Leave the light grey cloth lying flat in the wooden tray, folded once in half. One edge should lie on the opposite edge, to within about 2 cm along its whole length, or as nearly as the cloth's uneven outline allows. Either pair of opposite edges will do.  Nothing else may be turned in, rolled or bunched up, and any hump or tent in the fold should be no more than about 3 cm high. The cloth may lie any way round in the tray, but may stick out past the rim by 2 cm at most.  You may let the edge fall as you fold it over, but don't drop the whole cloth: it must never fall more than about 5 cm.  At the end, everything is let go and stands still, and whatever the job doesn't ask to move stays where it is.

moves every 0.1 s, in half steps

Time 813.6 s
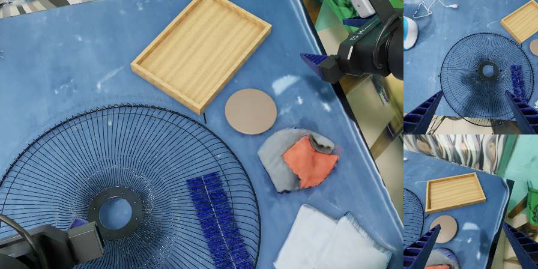C564 R550660376446557562575499566104e614657294 L450630284483580558595497531104e462581181

R490502494492504501460
R482504487482506500460
R469502478476510500460e475488555
R466504475472514499466e474482563
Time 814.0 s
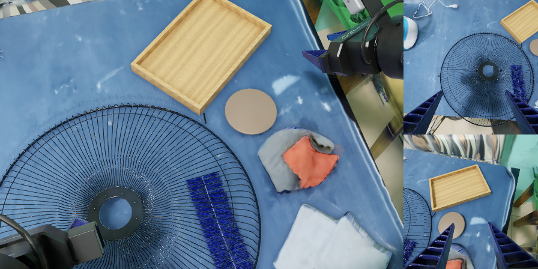C564 R546661372450566556579508560051e610656300 L450630284483580558595497531104e462581181

R464506468471514496479
R467504465470516498492
R468506461469516499500e523458595
R472508462472520499500e586420650
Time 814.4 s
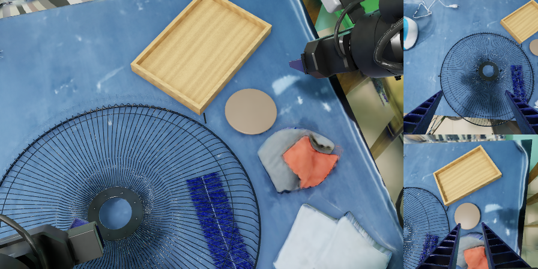C564 R539662365456577546586521547036e606650313 L450630284483580558595497531104e462581181

R484516457473522492500e570408639
R484518449470524492500e527412606
R485518450473522492500e498426575
R486514453477522493500
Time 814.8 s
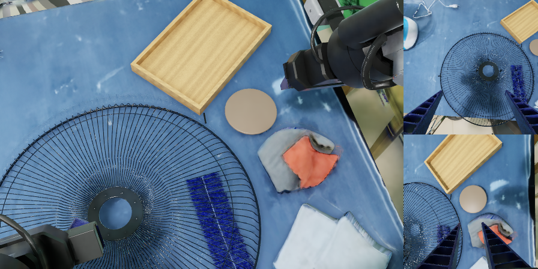C564 R535665354466587535593525526036e612635333 L450630284483580558595497531104e462581181

R487516451477524493500
R490516448477524493500
R494518447480524493500e479464524
R495520445480524493500
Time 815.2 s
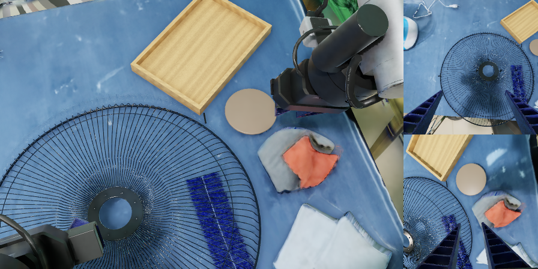C564 R533669342476594525597524503036e607628339 L450630284483580558595497531104e462581181

R498524442480526493500
R500526436480528493500e476486506
R501528435481526491500e478488504
R503530439482526490500
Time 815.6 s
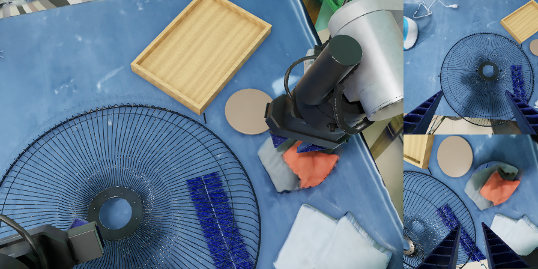C564 R533674329486598515596517480036e602626339 L450630284483580558595497531104e462581181

R500520460490514494500
R506522460491514495500
R509532447488522492500e492496501
R508528451488516492500e493488508
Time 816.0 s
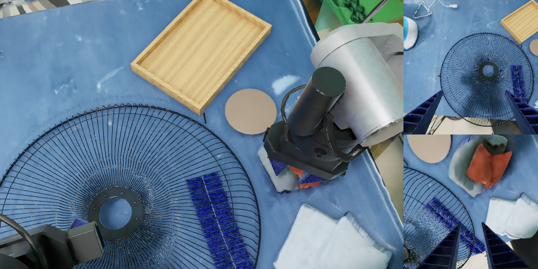C564 R534680319492599508593510466036e599628338 L450630284483580558595497531104e462581181

R509530463492514493500
R514540457491518492500
R514542451491518492500
R508526473495510496500e498486509
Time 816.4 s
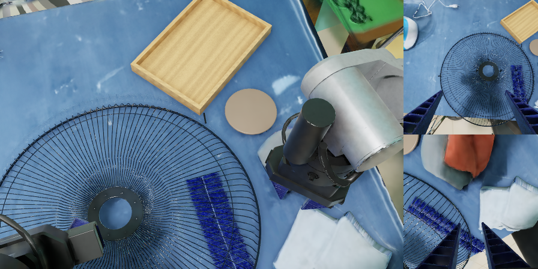C564 R537687311497600502589504455036e598630336 L450630284483580558595497531104e462581181

R507524483497504497500e503474518
R508528491500504497500
R509530487497504497500
R506524490498504499500e501488508
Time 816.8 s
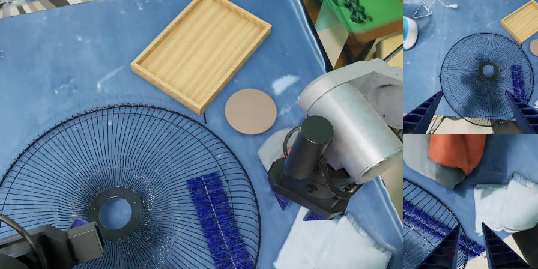C564 R538691309498600501588502452036e599628337 L450630284483580558595497531104e462581181

R504518490498504499500e497478513
R504514495
R504514495
R503512497498504499500
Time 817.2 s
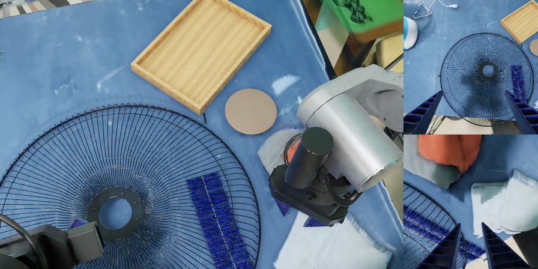C564 R539694307499600501587501451036e599626339 L450630284483580558595497531104e462581181

R504512495e495484509
R502512494e494480510
R503508500
R501504498
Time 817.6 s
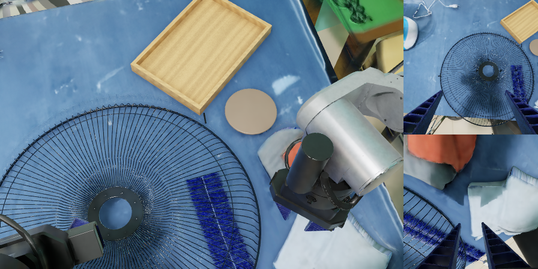C564 R539697306500600500587500450036e599624340 L450630284483580558595497531104e462581181

hold
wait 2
R500506500
R501512498
R503514497
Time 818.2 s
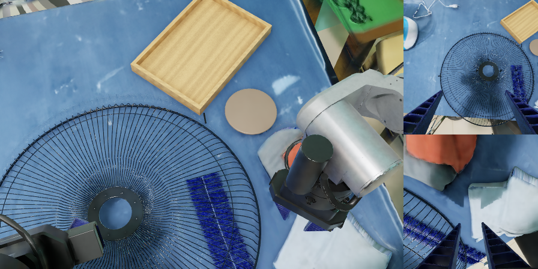C564 R539698306499600500586501449036e599624340 L450630284483580558595497531104e462581181

R503512497
R501512496e495494503
R501512496501498498500e493494502
R503512500
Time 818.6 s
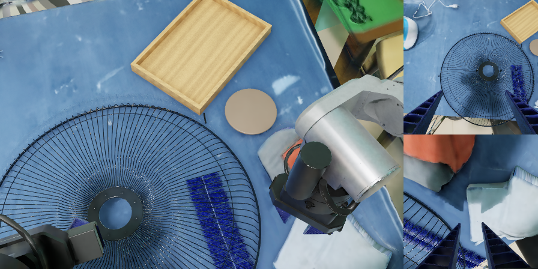C564 R540701305500600501587500450036e598624340 L450630284483580558595497531104e462581181

R501512498
R501512498
R503512497
R501512496498498499500
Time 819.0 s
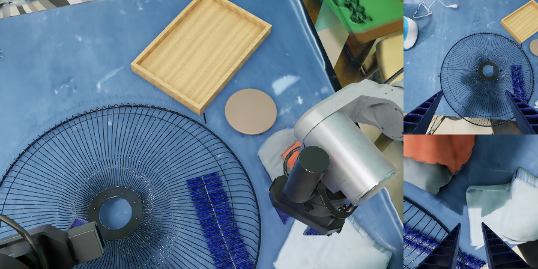C564 R540703305500600501587500450036e598625339 L450630284483580558595497531104e462581181

R501512496
R500512497
R501514498
R501508498
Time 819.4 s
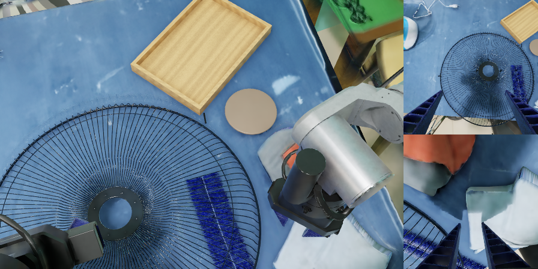C564 R540705305501600501587500450036e598626339 L450630284483580558595497531104e462581181

R501508498
R500510497
R500514497
R500508497
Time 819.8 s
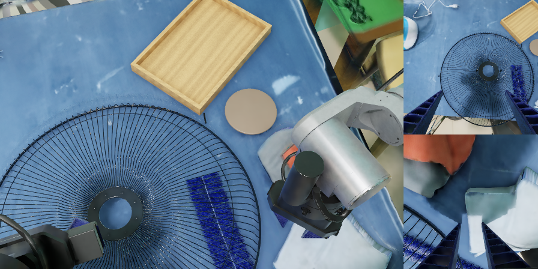C564 R540707305501600500587500450036e598627338 L450630284483580558595497531104e462581181

R501508498
R500500500
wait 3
R500500500500500500464
R500500500500500500464
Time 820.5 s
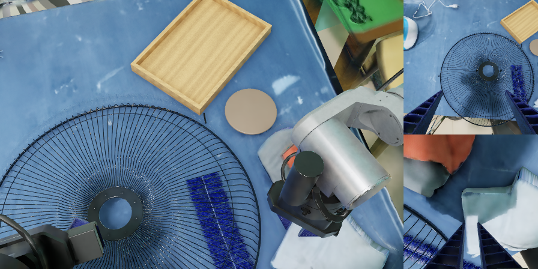C564 R540707305500600500587500451015e598627338 L450630284483580558595497531104e462581181

R499500502500500500479
R504502498498500499492
R503500500500500500492
R501500498500500500492
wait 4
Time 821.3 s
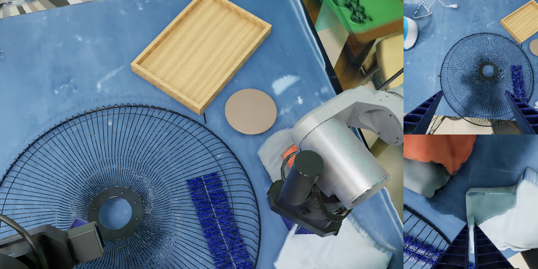C564 R540707305500600500587500451009e598626338 L450630284483580558595497531104e462581181

R480474514
R459450528500498500492
R440434538
R444432536
